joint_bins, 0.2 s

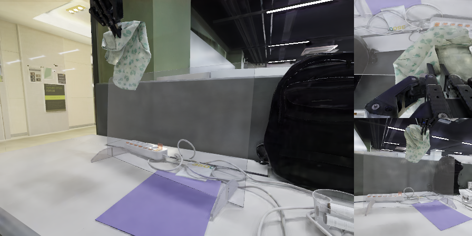R joints -11 -37 19 -142 3 139 17, 492 67 487, 54 -10 -84, 18 98 0, 13. Camera 86 -335 303, 89 45 -12, 45 -89 1

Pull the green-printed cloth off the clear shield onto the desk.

130 130 129 120 131 129 129 0
